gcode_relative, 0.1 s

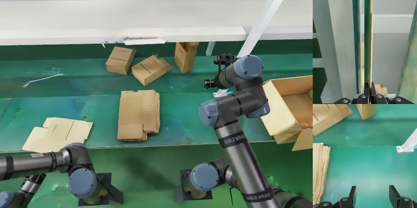R 369 -345 427, 46 1 -89, -1 -100 -1, 52. L 207 567 17, 94 -35 1, -1 1 100, 5. Camera -143 -39 1076, 54 -4 -84, -5 -100 1

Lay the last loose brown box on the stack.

T1 G91 G1 X0.0 Y0.0 Z0.0 A0.0 B0.0 C0.0 S52.7
T2 G91 G1 X0.0 Y0.0 Z4.0 A0.0 B0.0 C0.0 S0.0
